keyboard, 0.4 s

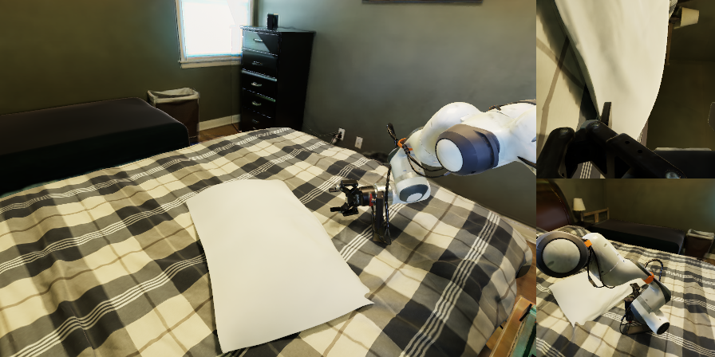R 265 595 851, -97 23 4, -22 -97 1, 88. Camera 747, 3 51 86, 100 -6 0

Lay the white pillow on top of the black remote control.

> a27 f29 w1 x1
